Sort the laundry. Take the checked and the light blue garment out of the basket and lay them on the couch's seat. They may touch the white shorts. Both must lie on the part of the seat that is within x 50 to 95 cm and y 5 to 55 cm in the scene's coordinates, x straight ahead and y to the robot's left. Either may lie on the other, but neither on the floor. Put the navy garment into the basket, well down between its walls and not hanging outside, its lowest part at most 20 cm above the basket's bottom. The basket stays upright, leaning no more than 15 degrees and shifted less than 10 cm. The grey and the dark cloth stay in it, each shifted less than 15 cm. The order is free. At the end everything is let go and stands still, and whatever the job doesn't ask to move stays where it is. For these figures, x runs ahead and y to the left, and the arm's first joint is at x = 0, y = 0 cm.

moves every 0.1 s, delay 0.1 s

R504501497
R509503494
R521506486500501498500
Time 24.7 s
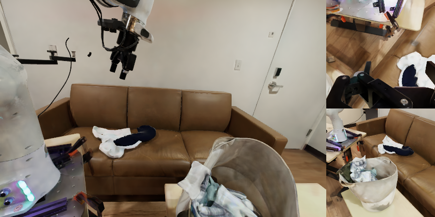C521 R452523387467594492433483573088e389438311

R533510478501501496500
R551516466501501494500
R562520458501501493500
R570523452501501493500
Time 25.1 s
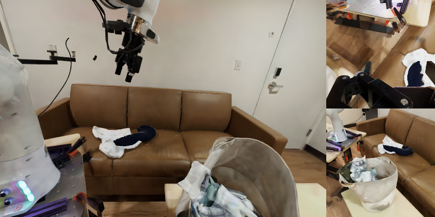C521 R463526380471595493434485574088e391437312

R573525450501500493500
R575525450501500492500
R575525450501500492500
R576524451501500492500
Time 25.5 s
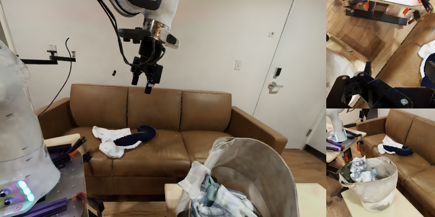C521 R482533367477597495435488575088e395436314

R577522451501500492500
R579521450500500492500
R581521450500500492500
R582523449499500492500
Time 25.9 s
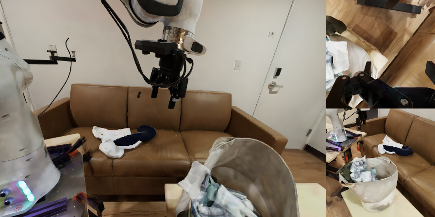C521 R506540351486599499436492576088e406436319

R582524449499500493500
R581528449499501491500
R581532451500501490500
R577540455501501492500
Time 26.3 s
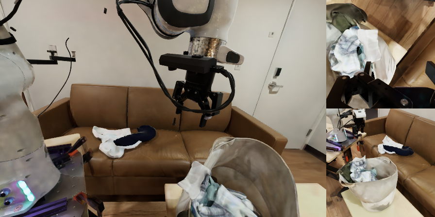C521 R525547338494600499436497577088e418437323

R573547457500500495500
R567556461
R563563464
R553562472
